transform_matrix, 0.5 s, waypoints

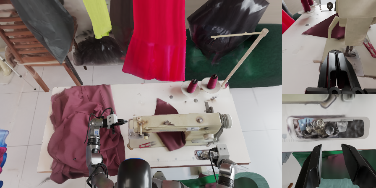R 139 -414 59, 35 1 -94, 0 -100 -1, 31. L 351 67 108, 13 -94 -30, -99 -10 -9, 0. Camera 19 -19 1122, 44 -1 -90, -4 -100 -1
right matrix: 0.937 0.000 0.350 0.139 -0.004 -1.000 0.011 -0.414 0.350 -0.012 -0.937 0.059; gripper: 0.031
left matrix: -0.050 -0.991 0.126 0.351 -0.313 -0.104 -0.944 0.067 0.949 -0.087 -0.304 0.108; gripper: 0.000

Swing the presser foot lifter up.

right matrix: 0.937 0.002 0.350 0.143 -0.002 -1.000 0.013 -0.414 0.350 -0.013 -0.937 0.050; gripper: 0.030
left matrix: -0.051 -0.990 0.131 0.352 -0.312 -0.109 -0.944 0.050 0.949 -0.089 -0.303 0.104
